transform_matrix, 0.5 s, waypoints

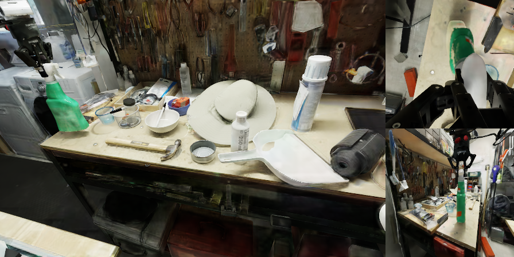R 462 80 271, -1 0 -100, 97 26 -1, 27. Camera -18 -612 441, 78 28 -57, 28 -96 -8
matrix: -0.262 0.965 -0.010 0.462 0.965 0.262 0.001 0.080 0.003 -0.010 -1.000 0.271; gripper: 0.027

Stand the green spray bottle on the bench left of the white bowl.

matrix: -0.240 0.971 -0.002 0.469 0.971 0.240 0.005 0.118 0.005 -0.001 -1.000 0.253; gripper: 0.000
